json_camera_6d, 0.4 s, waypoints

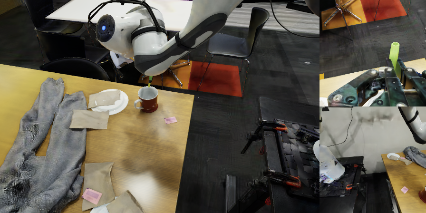R -27 -197 801, 33 0 94, 89 32 -31, 11. Camera 668, 1 -70 -72
{"arm": {"position": [-0.027, -0.197, 0.801], "rotation": [0.304, -0.947, -0.106, 0.894, 0.322, -0.311], "gripper": 0.011}}

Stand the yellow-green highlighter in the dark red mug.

{"arm": {"position": [-0.036, -0.135, 0.834], "rotation": [0.311, -0.945, -0.101, 0.893, 0.327, -0.310], "gripper": 0.000}}
